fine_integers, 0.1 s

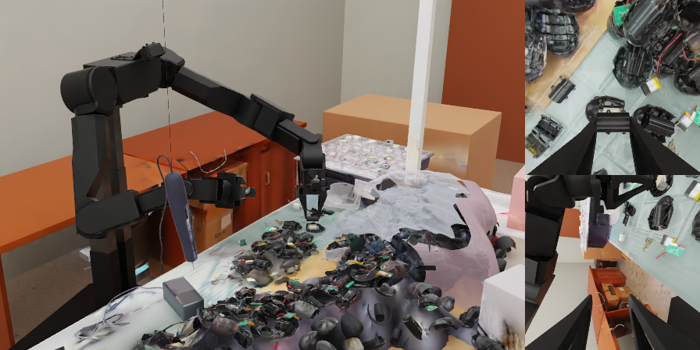R 402 -41 137, 27 91 -32, 7 -35 -93, 41. L 596 38 56, 13 -37 -92, -94 -35 1, 36. Camera 1032 -1606 804, -32 88 -34, 94 34 0
40217,-4131,13680,-19093,1194,-3095,4053,59644,3787,5567,23611,-16283,4700,3578

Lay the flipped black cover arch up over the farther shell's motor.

40208,-4122,13678,-19091,1198,-3084,4186,59848,3961,4671,23677,-16372,4714,3049
